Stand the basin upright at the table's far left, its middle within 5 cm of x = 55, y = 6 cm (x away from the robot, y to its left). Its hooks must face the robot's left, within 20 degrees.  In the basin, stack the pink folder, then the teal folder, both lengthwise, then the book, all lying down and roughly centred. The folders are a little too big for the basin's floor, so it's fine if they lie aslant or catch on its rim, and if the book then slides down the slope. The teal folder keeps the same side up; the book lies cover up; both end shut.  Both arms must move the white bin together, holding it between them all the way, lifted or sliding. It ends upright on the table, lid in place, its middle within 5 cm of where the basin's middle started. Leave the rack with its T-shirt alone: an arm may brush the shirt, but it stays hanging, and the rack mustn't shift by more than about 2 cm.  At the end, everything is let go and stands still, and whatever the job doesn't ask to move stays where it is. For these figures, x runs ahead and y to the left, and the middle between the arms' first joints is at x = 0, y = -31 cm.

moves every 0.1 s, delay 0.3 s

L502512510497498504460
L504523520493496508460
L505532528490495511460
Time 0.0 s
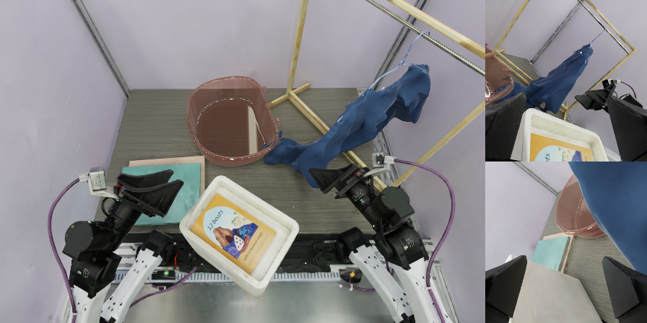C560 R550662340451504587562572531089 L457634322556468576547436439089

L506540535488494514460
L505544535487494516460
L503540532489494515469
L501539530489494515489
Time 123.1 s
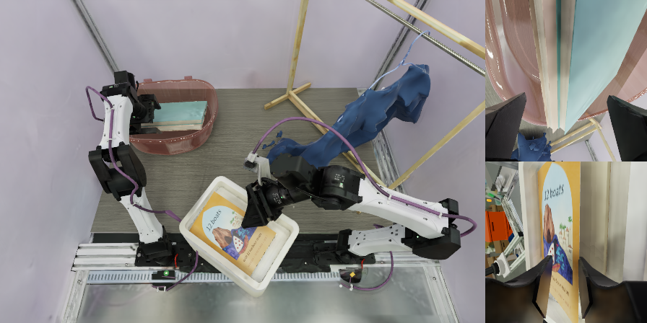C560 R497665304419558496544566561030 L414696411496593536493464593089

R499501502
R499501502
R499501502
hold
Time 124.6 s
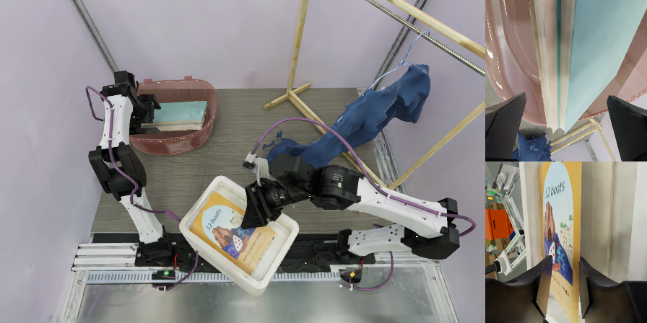C560 R497666304419559494544566560030 L414696411496593536493464593089

R501494500490500508482
R504503501490499505493
R506512502490499503500
R505512501489499503500
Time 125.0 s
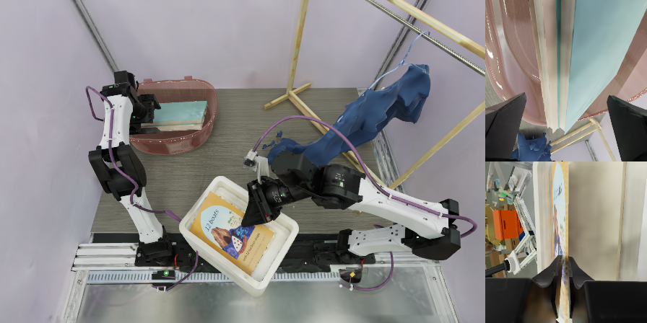C560 R496661303415552491539573557005 L414696411496593536493464593089

R505511499492499502500
R504509497494499500500
R503508497496499499499
R503507497497499499499
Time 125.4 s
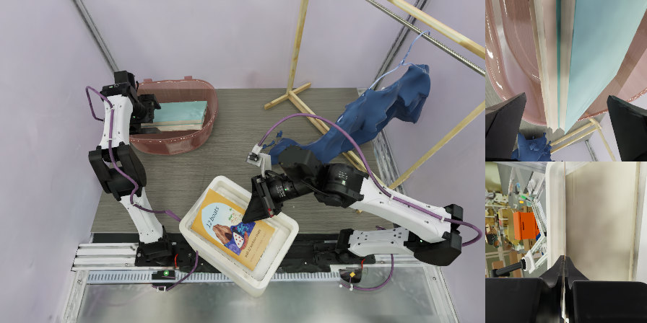C560 R496661305412546488534580550001 L414696411496593536493464593089

R503507497497499499499
R503507497497499499499
R503507497497499499499
R503506497
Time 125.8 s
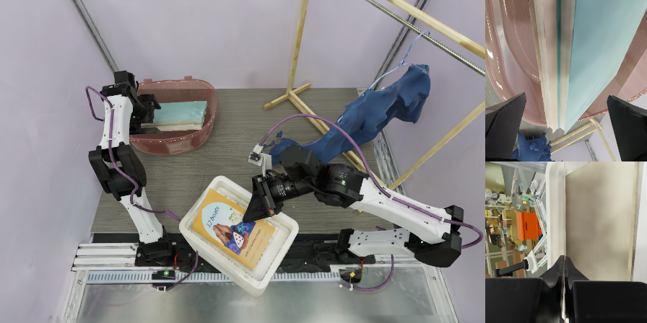C560 R496661305412545487534581549001 L414696411496593536493464593089

R502506497
R502505497
R502505497
R502505498
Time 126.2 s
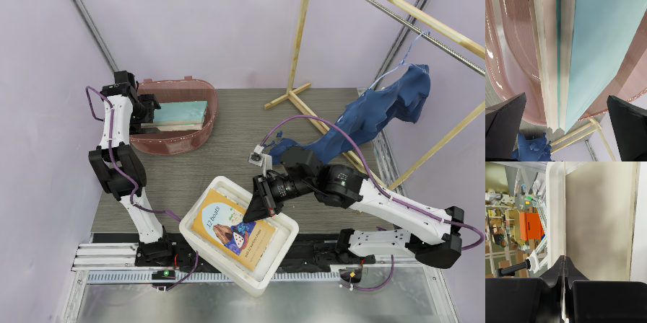C560 R497661305411544486533582547001 L414696411496593536493464593089

R502504499
R502504499
R502504499
R502504499
R502504499
R502504499
R502504499
R502504500
R502504500
R501503499
R501503499
R501503500
R501503501
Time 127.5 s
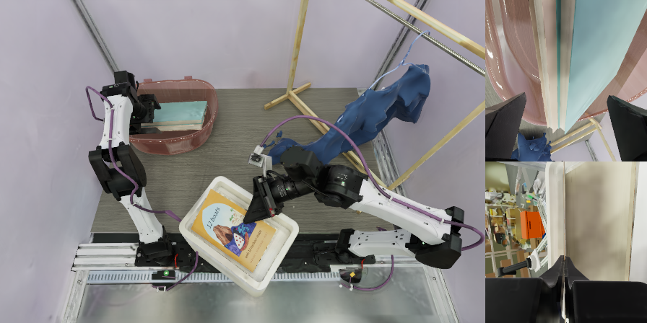C560 R497662304411544485533582547001 L414696411496593536493464593089

R500488501497500501499 L500500500500500500472
R500473500493500503499 L500500500500500500472
R501458501488500507499 L500500500500500500480
R500445503485501511499
R499434506483501517499 L517487491505505498500
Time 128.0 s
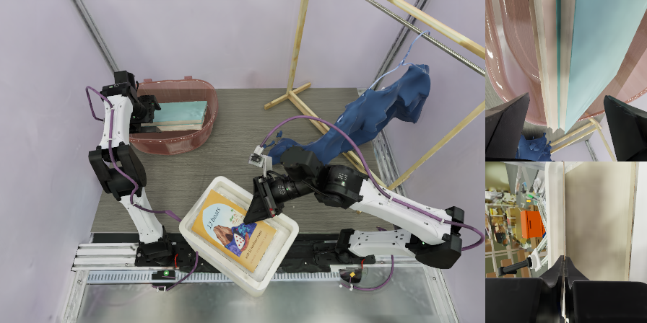C560 R497662304411544485533582546001 L414696411496593536493464593082

R499423508483500523499 L533473482509509495500
R499417509483499527499 L548461472514513493500
R497427505490498525499 L539460478514511495500
R499422504491497527499 L540455478517512495500
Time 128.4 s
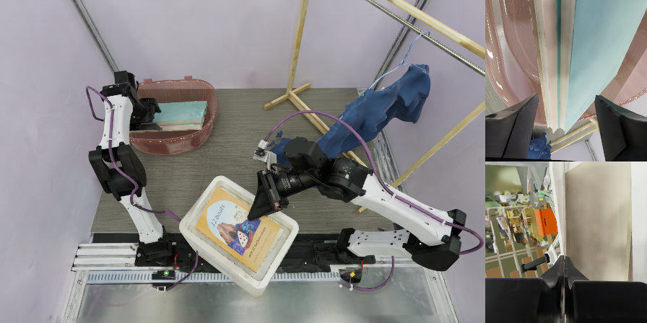C560 R500657306412543481537588529001 L416696410497593536494464593061

R503420505492497528500 L540460477517513494500
R503427504496497526500 L532478481511511495500
R507426507495499527500 L539473477513513494500
R512434503499501524499 L536471480515512495500
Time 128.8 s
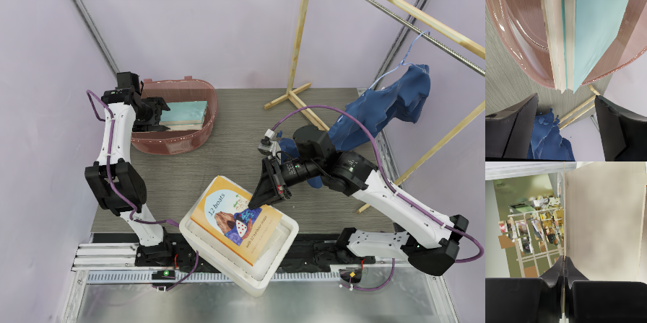C560 R500649309408533478531594511001 L427685403505589546500454589061

R518439503501504523499 L538472476515513494500
R523447504504508520500 L538469475516513494500
R518454501506505517499 L526475485513509495500
R518460501508508515500 L526478485512509495500
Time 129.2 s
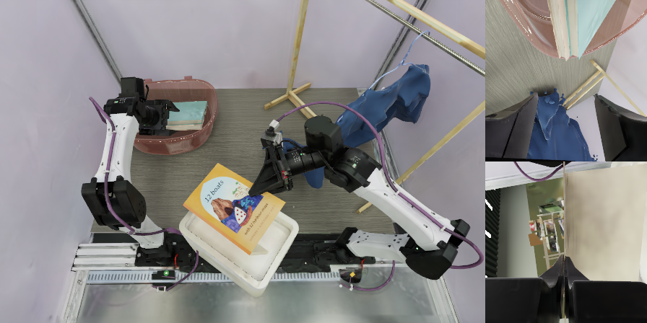C560 R501637313404517478519598495001 L439677395516583554507444583061

R519466503509510513500 L528479484512510495500
R523469505510515511499 L533478479513511494500
R519469504510513511499 L526479482512509495500
R519470504510514510499 L525475482513508494500
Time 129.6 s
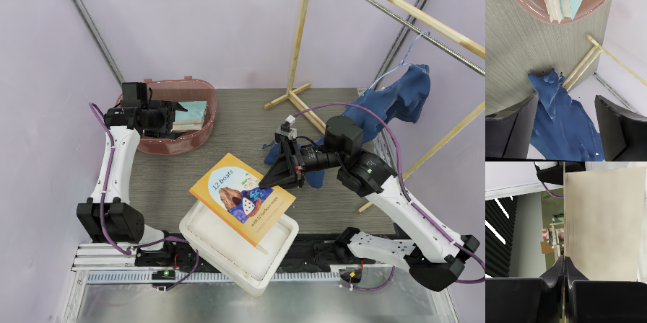C560 R506632315402511486513599490001 L447670389525575561512435575061

R519475506509515509499 L526475482513508493500
R522478510508518507499 L531476478514510492500
R524477510508520507499 L534473475515512491500
R525476508509521508500 L533470474516512491500
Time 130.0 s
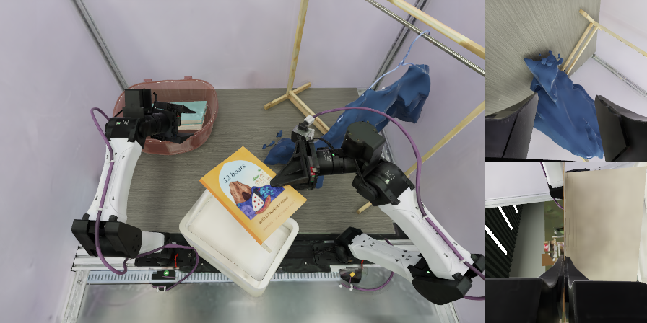C560 R513630316400509498509599492001 L455664383534568565516427567061

R524477508509520507499 L532470476516511491500
R524478510509521507499 L531471475516511491500
R524477513509521507500 L531472475515512491500
R522478513509520507499 L528473476515511491500
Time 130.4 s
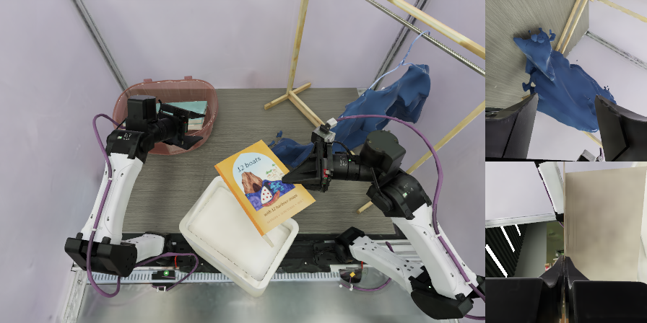C560 R520630318402509516508599491001 L465657374546557568518419556061

R522479516509521506500 L528472476515512491500
R522478516510521506499 L529473474516512490500
R520476515510520506499 L526474476515511491500
R521476517511520505499 L527473475515512490500
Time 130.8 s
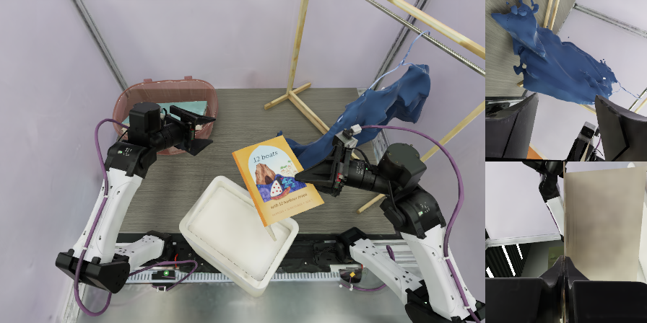C560 R527631320407509535506599490001 L474649365557545568518412543061

R522475519511521505500 L526470475516512490500
R521474518512520504500 L524474478515511490500
R514473512513514504499 L524474475515511490500
R507471504513507504500 L521474476515510490500
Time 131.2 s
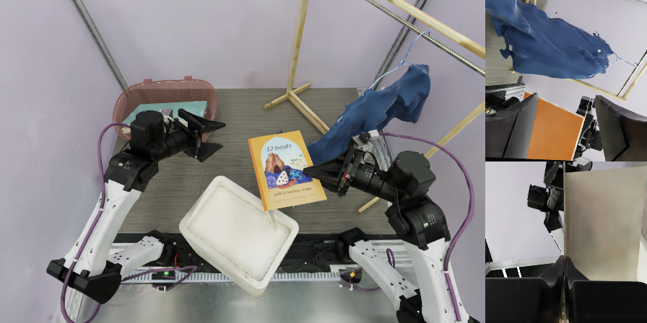C560 R533633325415511552505599488001 L482643357568533565516406530061

R504469500514503505500 L520474477515510490500
R503468499514502505500 L513479487512506492500
R502468498515502505500 L510482490510504493500
R501468497515501505500 L508485492509503493500
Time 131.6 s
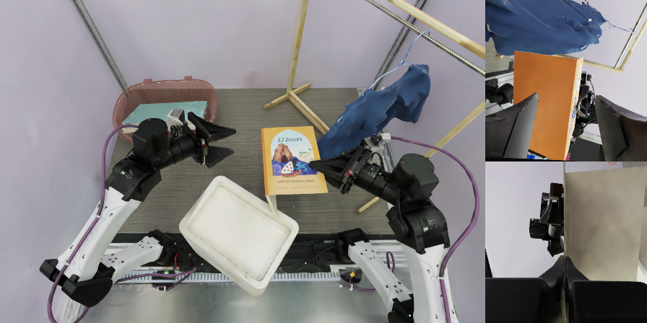C560 R537634330423513563505599486001 L489638349578522559513403520061

R501468497515501505500 L508486490509504493500
R501469497514501505500 L507487491508503494500
R500472498513500504500 L505487493508502494500
R500475498511500503500 L505489494507502495500
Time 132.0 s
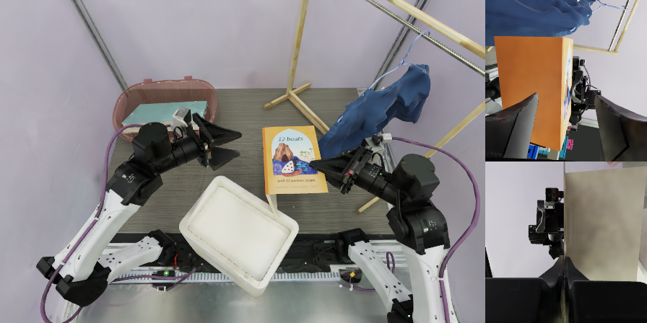C560 R537634330424512564504599487001 L494633343584513553509401510061

R500479497510500502500 L504489496507501495500
R500484498507500502500 L504490496507501495500
R500492500504500501500 L504491495507501495500
R500498502 L503493497506500496500
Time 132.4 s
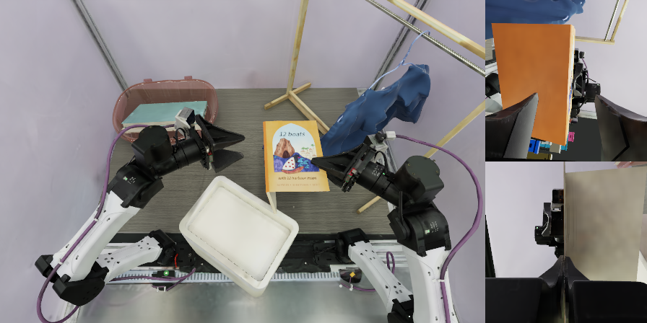C560 R538629330424506565502600493001 L496630340586508550506400506061

R500501502 L501494500505499496500
R500502502 L500495502504499497500
R500503502 L499496503504498497500
R500503501 L499497503504499497500
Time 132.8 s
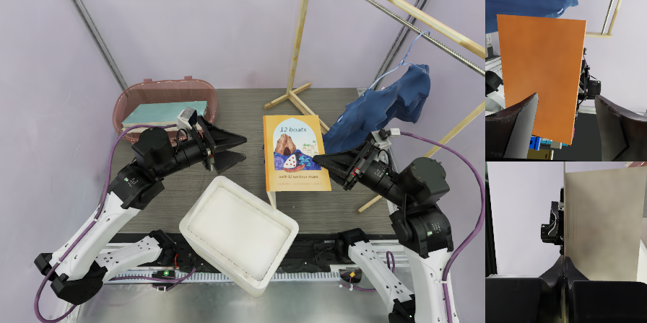C560 R537626329424501564500600499001 L497629338588505548504400503061

R500503501 L499497503504499497500
R500503501 L499497502503499498500
R500503501 L499496501503499498500
R500503501 L499497501
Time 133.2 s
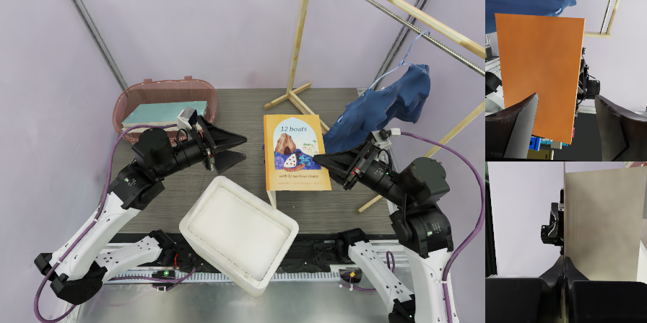C560 R538626329424501565500600499001 L497629338588504548503400502061

R500503501 L499499501
R500502501
R500502501 L500502501
R500502501 L500502501
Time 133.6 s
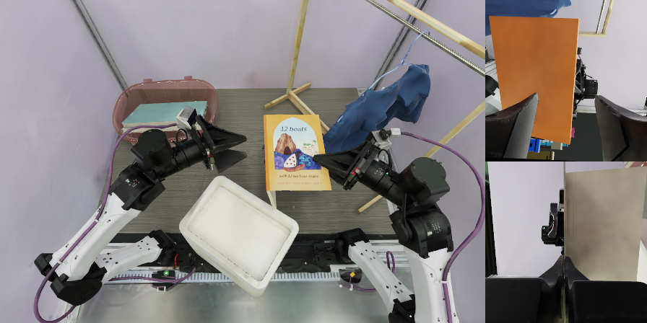C560 R538626329424501565500600499001 L497627338587501549501400500061

R500502501 L500502501
R499502500 L501502500
L501502500
L501502500
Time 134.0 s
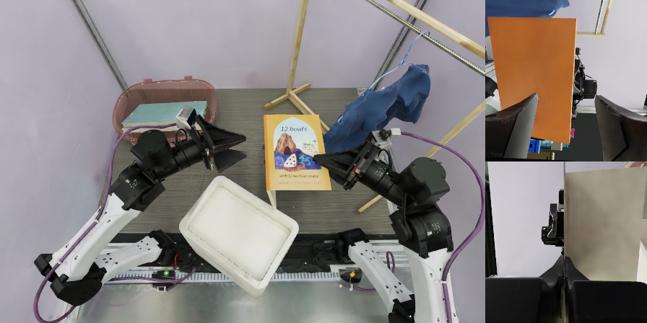C560 R538626329424501565500600499001 L497627338587500549500400499061

L500502501
L500502501
L500502500
L501502500
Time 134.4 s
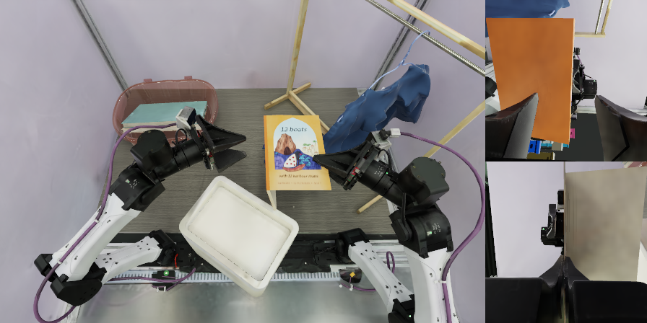C560 R538626329424501565500600498001 L497627338587500549501400499061

L501502500
hold
hold
hold
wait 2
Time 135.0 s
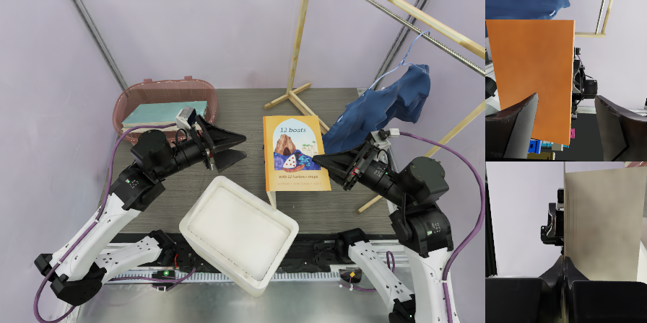C560 R537626329424502564500600498001 L497627339587500549501400499061

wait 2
L510500498
L520502496
L528502496500501500500
L530499497
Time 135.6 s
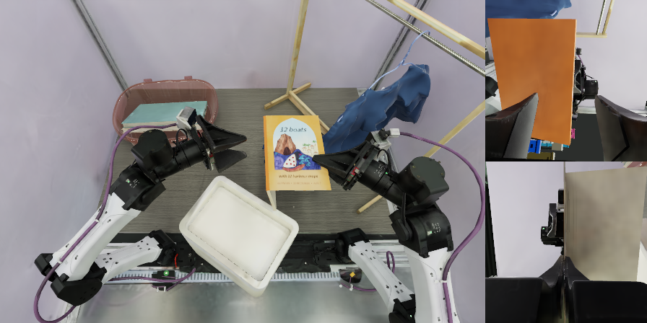C560 R537626329424502565500600498001 L497628339587501549501400500061

L526494502502498498500
L524489502503498496500
L522483502504497495500
L523480499504499494500
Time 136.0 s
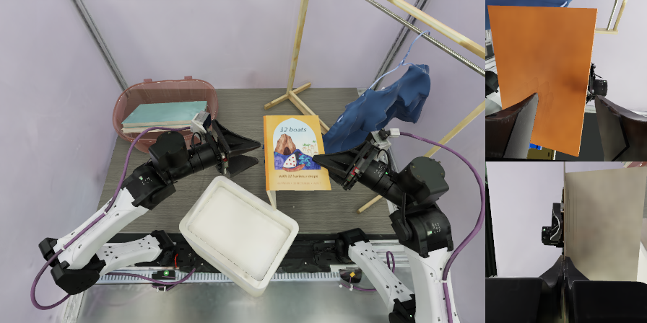C560 R537626329424502565500600498001 L505632337589505546505400503061

R498500496501497500499 L526481494504502495500
R496500494500495500499 L527480489504505494500
R495502492500494500499 L528482485504508494500
R496502494500495500499 L520484486503507495500
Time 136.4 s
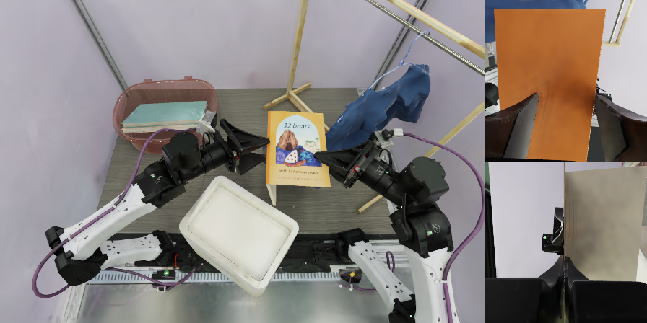C560 R539626331428501569500600498002 L510633341584507554506400503061

R497500496500496500499 L510482492503503495500
R498499498 L508481494503502495500
L510482495503502495500
L510482496503501495500
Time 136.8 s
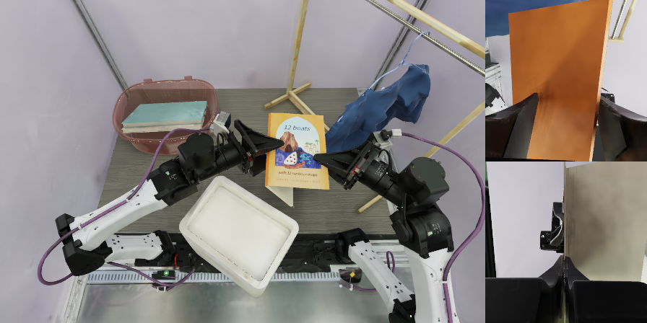C560 R538626330425502566501600498001 L518634339586506550506400502061

R501499502 L510482497503501495500
R501500502 L508482496503501496500
R501500503 L505483497502501496500
R501500503 L503483496502501496500
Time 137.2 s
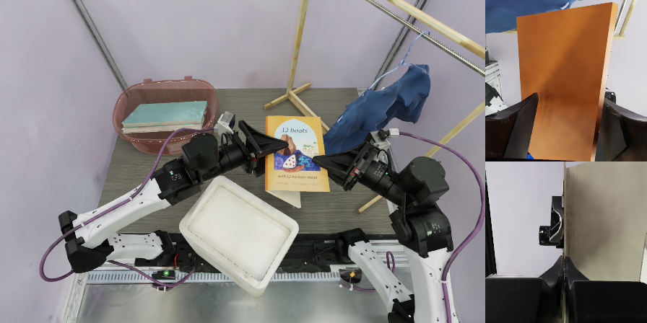C560 R537626329423502564501600498001 L521634338587506549506400502061

R501500502 L501484496502501496500
R501501502 L501484496502501496500
R501501502 L501484496502501496500
R501501502 L501485496502501496500
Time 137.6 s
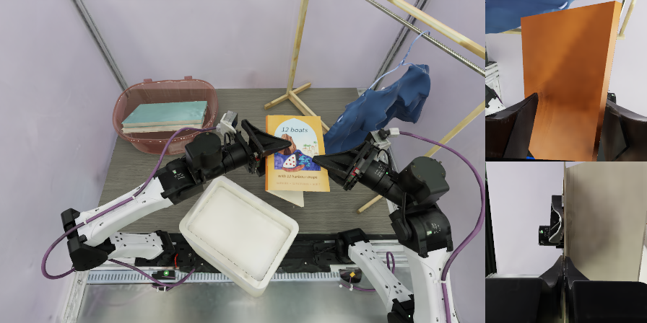C560 R537626329423501564501600499001 L522633338587506549506400501061

R501502502 L500487496502501496500
R501503502 L499490497501501497500
R501504502 L499491498501501497500
R501504502 L499492498
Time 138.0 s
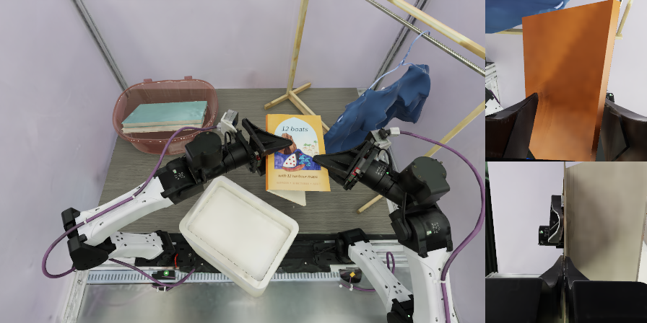C560 R537625329423500563500600499001 L522632338587504549505400501061

R500504502 L499493498
R500504501 L499495499
R500504501 L499495499
R501503502 L499497499
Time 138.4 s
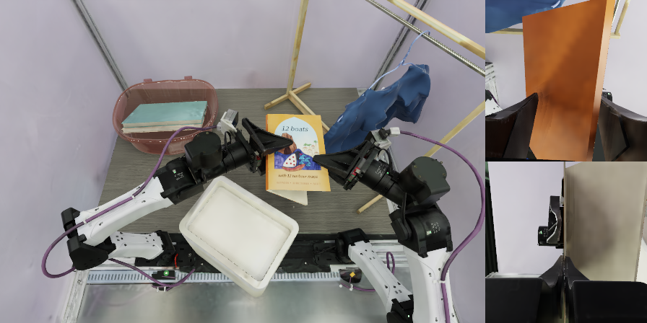C560 R537625329423500563500600499001 L522631338587503549504400500061

R501503501 L499498499
R500502501 L499498499
R500502500
hold
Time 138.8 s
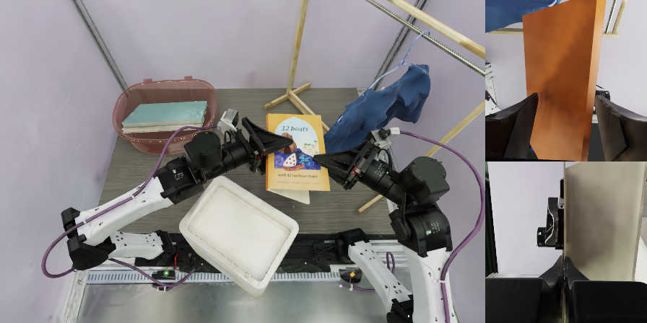C560 R537625329423500564500600499001 L523630338588502548503400499061

hold
hold
hold
hold
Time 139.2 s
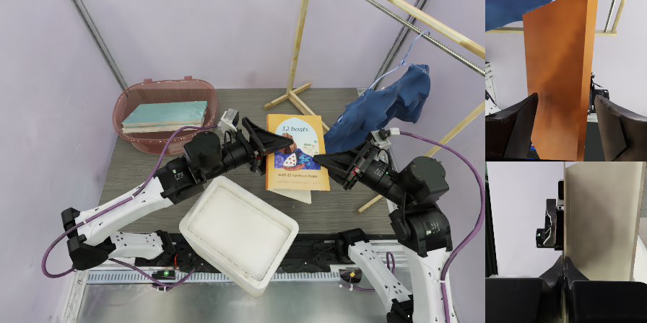C560 R538626329423501564500600498001 L523629337588502548502400499061

L499499501500499500460
L499498501500499500460
L499496501500499500460
R499498499 L499498501500499501476
R499498499 L499498501500499501480
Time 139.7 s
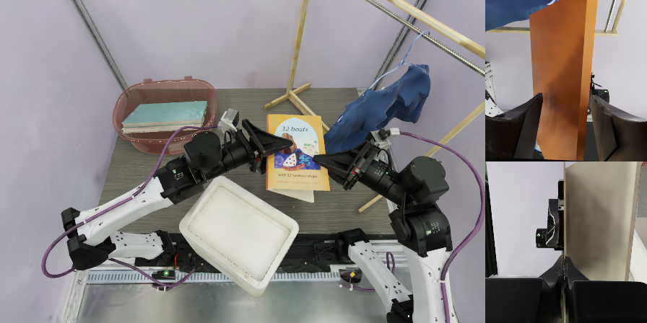C560 R538626329423502564500600498001 L523629337588501548502400499037

R500497500 L500499501500499501487
R500498500 L500499501500499501487
R500498500 L500499501500499501487
R501498500
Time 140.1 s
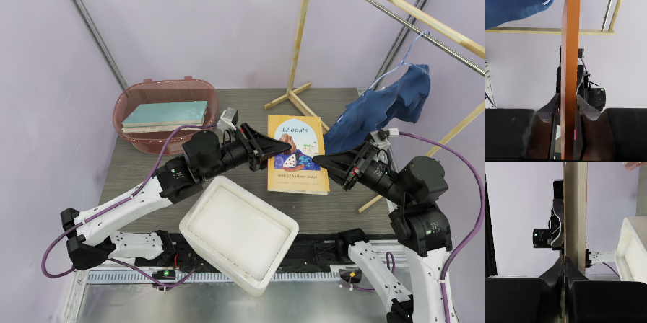C560 R537627329423502564501600497001 L522628337588501548501400499013

R501498501
hold
L500501502
L501501502
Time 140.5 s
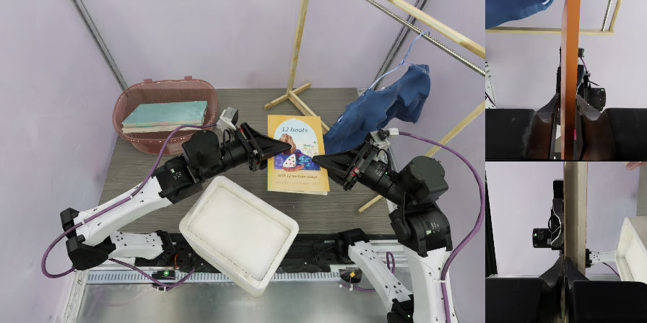C560 R537626329423502564500600497001 L522628337588501548502400499013

L501501501
hold
L501502501
L501502501
L501502501
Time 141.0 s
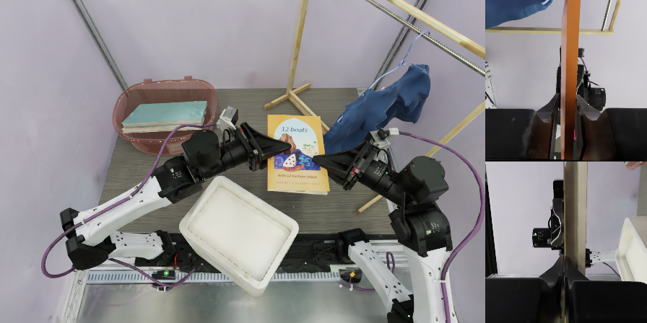C560 R537626329423502564500600498001 L522627337588501548502400498013

L501502501
L501502501
L501502501
L501502501
L501502501
L501502501
L500502501
L500502501
L500502501
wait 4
R500500499501500500514 L495502501
R500500499501500500508 L489502501
R500500500501500500506 L475502500
L461499499
L449504504498497501490
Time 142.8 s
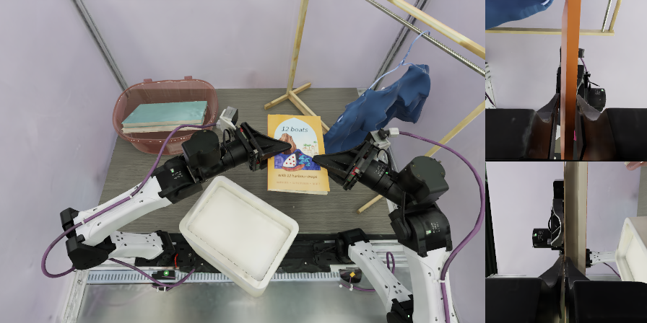C560 R537626329423502564500600498006 L522628337588502548503400499013

L444509509497493503490
R500499498 L460513504497496504490
R499500497 L471529509495495509490
R499500497 L476539517492492512490
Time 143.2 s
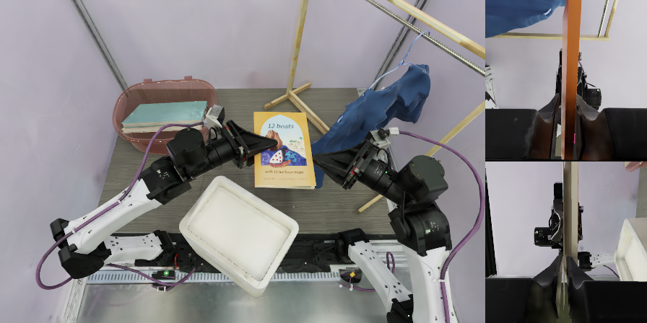C560 R537626330423502564501600498007 L512626340586499552500400499012

R499501497 L474542521491490512490
R496505495503498496500 L470539523492487512490
R493509494506497492500 L467536524492486511490
R491512493508496489500 L469532522493487510490
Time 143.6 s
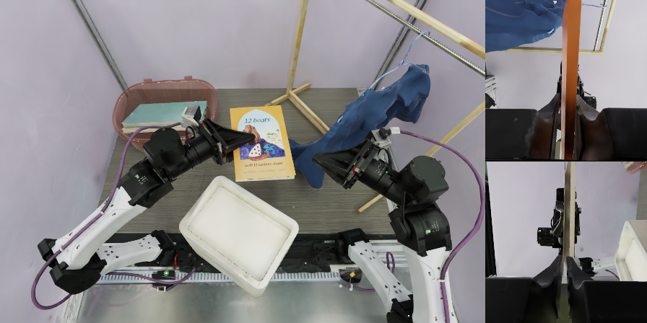C560 R538626330424501565501600499007 L502626343581501558501400500012

R491515495510496487500 L469533526492485510490
R492518498510497485500 L470534529492485511490
R493519499509498485500 L472532528492485510490
R492521500509498484500 L472531531492485510490
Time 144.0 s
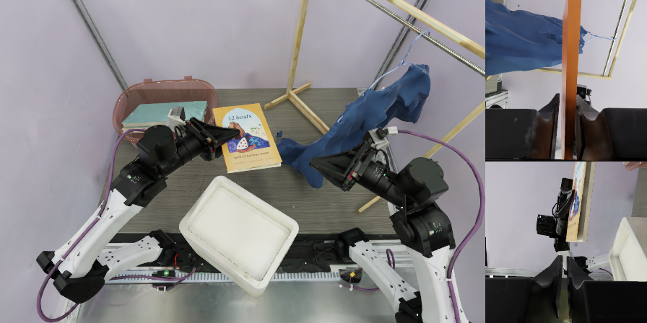C560 R536626327421500561506600507007 L491633352570512570508401509012

R491521501510498484500 L473530533492485511490
R491521503509498484500 L474527533492485510490
R490521505509498484500 L473524534493485510490
R489522507509498483500 L471517534495485509490
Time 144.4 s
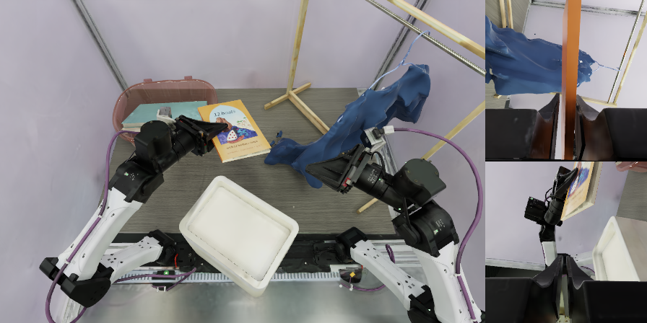C560 R533629325418502558516597519007 L483639361557520580511402517012

R488522506509498483500 L470513534496485509490
R488521505509497483500 L469513535496484509490
R488520504510497484500 L469514535495485509490
R489519504510497484500 L468516535494485509490
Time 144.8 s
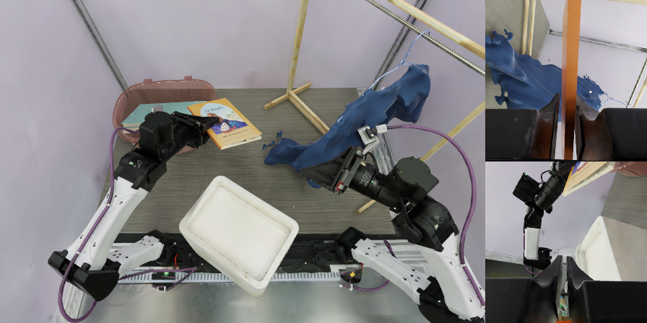C560 R531633325417506555527591531007 L475646372542531586514405527012

R491514503508498487500 L475512524496489508490
R491514503508498487500 L474512522496489508490
R490514502508498487500 L473513522496489508490
R488514501510497486500 L467513529495487508490
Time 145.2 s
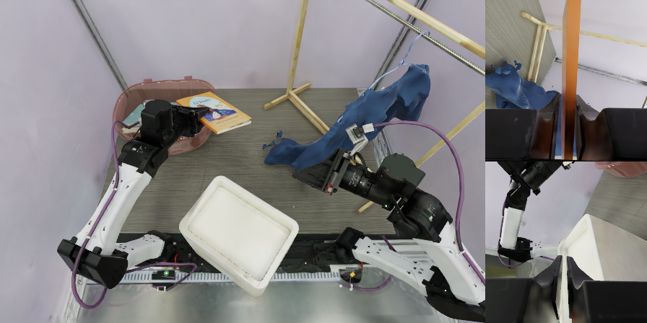C560 R527637325416511553537583541007 L467650384526537589514407535012

R491511501508498489500 L472513524496489508490
R491510502508498488500 L471515522495489508490
R491510502509498488500 L470514521495489508490
R489511500510497487500 L465514526494487508490
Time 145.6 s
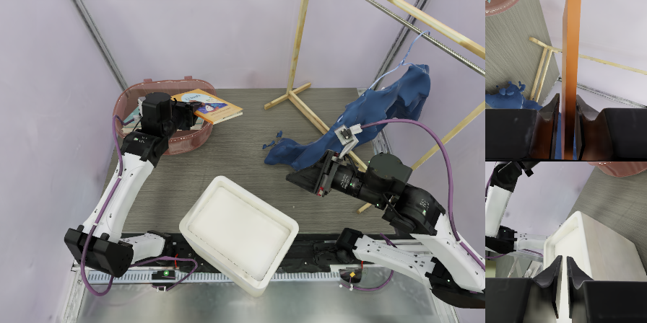C560 R524640325416515551543576548007 L461652391515541590513409539012

R491508499508497489500 L470512521495489508490
R492507500509498489500 L470515519494489508490
R492506500510498489500 L468516518494488508490
R490506498511497488500 L462515523494486508490
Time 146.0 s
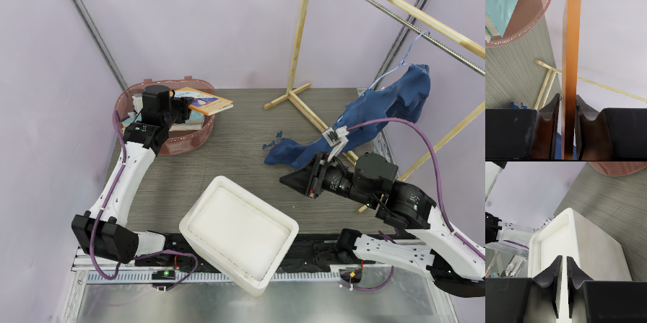C560 R520645326416521550550566556007 L452657400501546589512412545012

R492504498509497490500 L467513519495488507490
R492504499510498490500 L467515518494488507490
R492504499510498489500 L467515518494488507490
R490505497511497488500 L461514523494486508490
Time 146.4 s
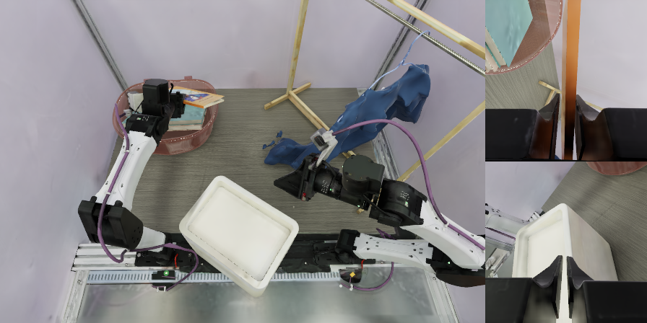C560 R517648325417525549554555563007 L444661408488549586510414550012

R492503499509497490500 L467513517494488507490
R492505499510498490500 L467516516494488507490
R493505498510498490500 L466517516494487507490
R490506496512497489500 L461516521494485507490
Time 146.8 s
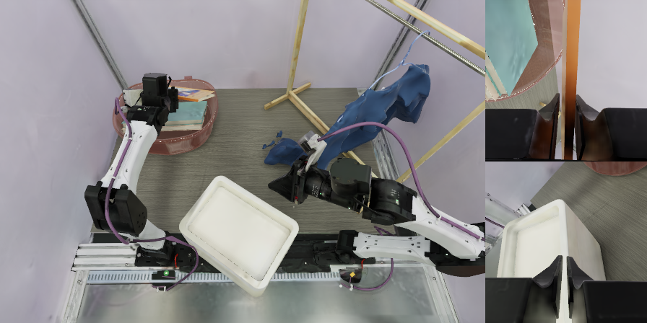C560 R513651325418529549557544570007 L436665415476551582508417554012

R493503497509498491500 L466514516495487506490
R492503499510498490500 L466517515494487506490
R491503498511498490500 L465518513494487506490
R489504496512497489500 L461518519494486507490
